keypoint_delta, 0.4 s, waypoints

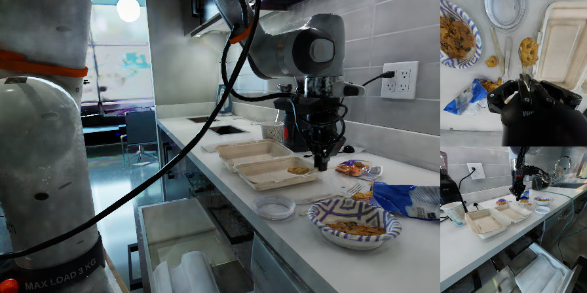R 246 224 669, 2 100 0, -36 1 93, 10. Camera 292, -1 24 97, 100 4 0

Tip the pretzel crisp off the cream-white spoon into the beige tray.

R501498500495500511502500493
